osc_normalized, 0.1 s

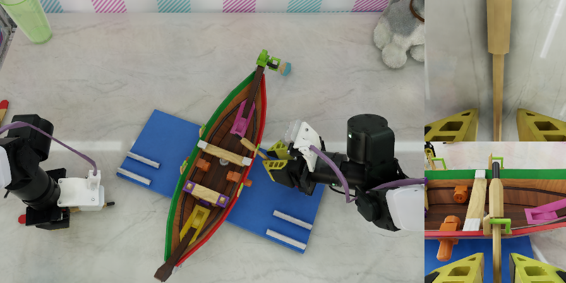R 302 -89 86, 35 85 -39, 92 -39 0, 19. L 222 318 13, -1 1 -100, -98 -17 1, 30. Camera 12 2 714, 46 3 -89, 1 -100 -2

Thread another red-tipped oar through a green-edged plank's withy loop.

[0.000, 0.000, 0.000, 0.000, 0.000, 0.000, 0.57, 0.003, 0.001, 0.000, 0.001, -0.004, 0.000, 1.00]
